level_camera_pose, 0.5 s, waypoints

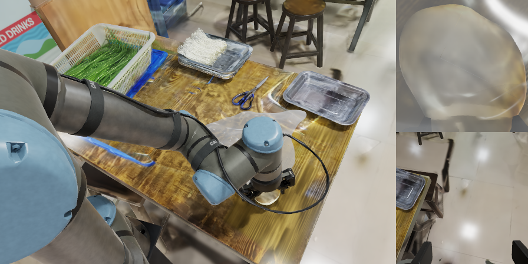R 558 332 315, 15 87 46, 95 0 -30, 88. L 81 744 331, 9 99 6, 97 -10 22, 78. Camera 768, -12 79 61, 99 15 0
R639583329515587546595500470088 L520686333509599506597490522078

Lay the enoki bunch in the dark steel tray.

L521679323511599491597492523067
